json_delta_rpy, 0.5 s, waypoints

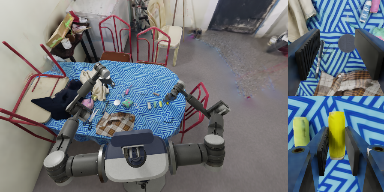R 515 -286 58, 27 0 -96, 1 -100 0, 20. L 637 207 194, 13 -3 -99, -21 -98 1, 42. Camera -100 -40 1322, 48 -3 -88, -9 -100 -2

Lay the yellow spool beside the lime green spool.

{"right": {"position": {"x": 0.2, "y": 1.8, "z": -16.6}, "rotation": {"roll": 0.0, "pitch": 0.2, "yaw": 0.0}, "grip": 0.21}, "left": {"grip": 0.59}}
